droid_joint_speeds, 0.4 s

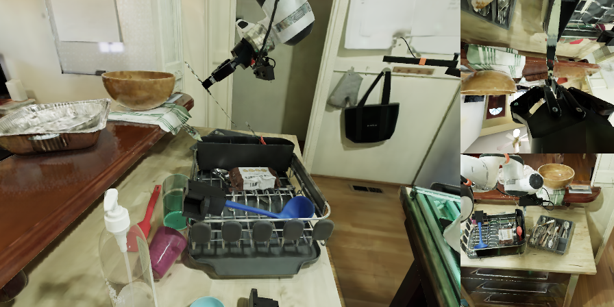R joints -13 17 5 -107 69 143 -91, 744 -16 317, 61 50 -61, -56 82 11, 12. Camera 382 615 452, 36 -82 -45, -91 -42 4

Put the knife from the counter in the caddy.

[0.00, -0.03, 0.04, -0.07, 0.14, 0.00, -0.14, 1.00]
